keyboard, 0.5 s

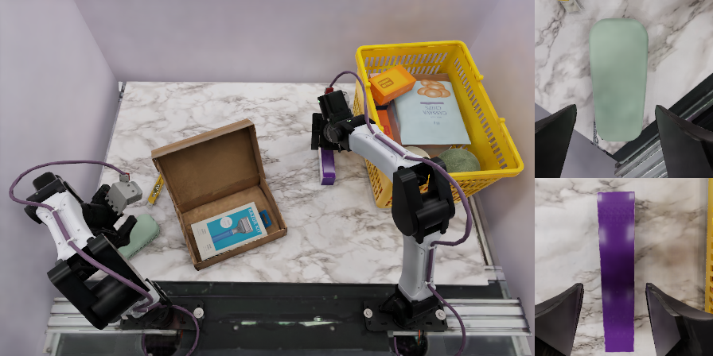R 179 901 603, 1 81 59, 100 0 -1, 61. L -379 876 326, 34 89 31, 68 0 -73, 80. Camera 983, 0 88 48, 100 0 0

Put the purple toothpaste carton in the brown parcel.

R> f15 s1 x3
